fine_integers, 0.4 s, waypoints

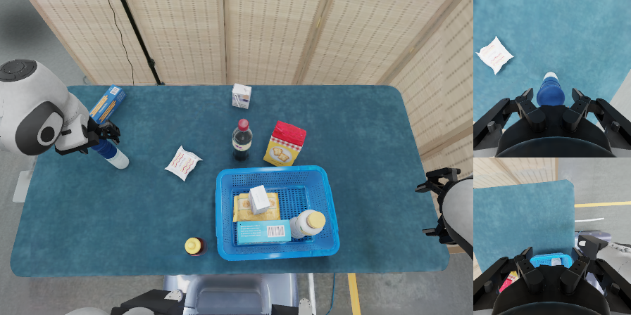R 385 -406 299, 0 0 -100, -100 -3 0, 84. L 506 443 148, -3 0 -100, -46 89 1, 85. Camera 245 10 848, 36 2 -93, 11 -99 2
38460,-40629,29924,22495,-21891,0,8448,50556,44305,14814,7442,-30252,-138,8493

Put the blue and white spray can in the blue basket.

38458,-40630,29923,22492,-21901,14,8489,50988,43992,12882,7898,-30434,65,4500
